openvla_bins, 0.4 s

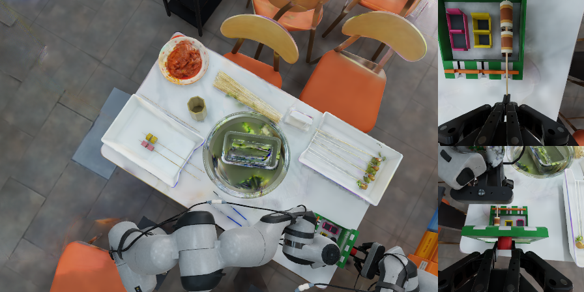R 525 412 1241, -37 -7 93, 44 -89 11, 27. L 333 382 1374, -8 10 99, -45 88 -12, 2. Camera 1475, 0 -14 -99

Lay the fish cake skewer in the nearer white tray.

128 128 128 128 128 128 73 126 124 107 126 130 128 0
